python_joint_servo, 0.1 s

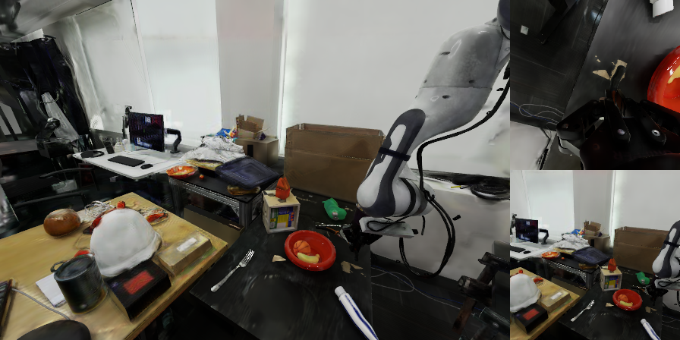R joints -14 49 5 -129 22 183 12, 477 -95 64, 7 4 -100, 72 69 8, 14. Camera 323 524 565, 70 -62 -36, -66 -75 1
arm.servo_j([-0.246, 0.847, 0.085, -2.259, 0.378, 3.192, 0.217])
arm.gripper.move(0.014)

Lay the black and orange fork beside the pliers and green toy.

arm.servo_j([-0.267, 0.804, 0.097, -2.304, 0.373, 3.201, 0.202])
arm.gripper.move(0.000)
